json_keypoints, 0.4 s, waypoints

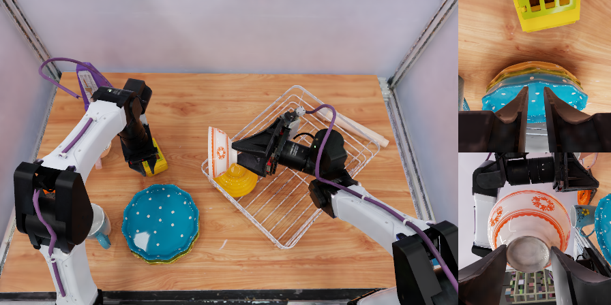R 331 -22 252, 39 92 -5, -7 -2 -100, 49. L 355 210 103, 1 -3 -100, 31 -95 3, 17. Camera -14 13 891, 47 -2 -88, 0 -100 2
{"right": {"points": [284.9, -132.6, 258.4, 333.9, -21.4, 286.7, 328.9, -22.9, 218.2]}, "left": {"points": [354.8, 213.1, 223.0, 361.3, 192.0, 103.6, 349.7, 227.0, 102.5]}}

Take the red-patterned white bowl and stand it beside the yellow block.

{"right": {"points": [283.2, -135.0, 270.6, 327.7, -23.4, 283.2, 327.4, -23.5, 256.8]}, "left": {"points": [352.3, 212.3, 227.2, 358.1, 193.1, 107.5, 346.5, 227.6, 106.9]}}
